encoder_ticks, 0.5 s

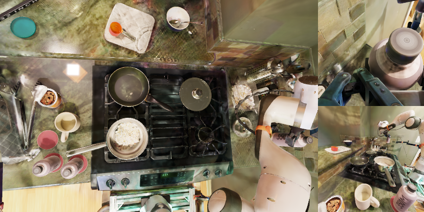R joints -37 28 -1 -71 -48 86 -75, 386 -563 302, -62 -50 -60, -63 77 1, 64. Camera 444 216 929, 13 -23 -96, -1 -97 23
1631,2364,2033,1239,1497,3021,1196,64

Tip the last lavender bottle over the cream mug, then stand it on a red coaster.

1715,2338,2043,1384,1511,2769,1165,24
